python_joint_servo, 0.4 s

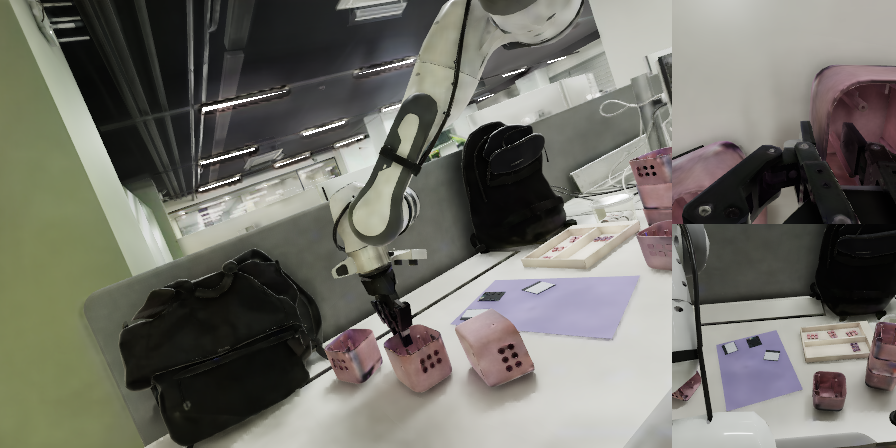R joints 12 44 21 -97 -18 136 -51, 562 348 69, -5 0 -100, -100 -3 5, 22. Camera -83 600 399, 95 -30 -7, -31 -88 -36
arm.servo_j([0.218, 0.772, 0.373, -1.694, -0.306, 2.380, -0.891])
arm.gripper.move(0.022)

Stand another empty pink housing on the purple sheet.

arm.servo_j([0.222, 0.772, 0.370, -1.687, -0.306, 2.371, -0.887])
arm.gripper.move(0.000)
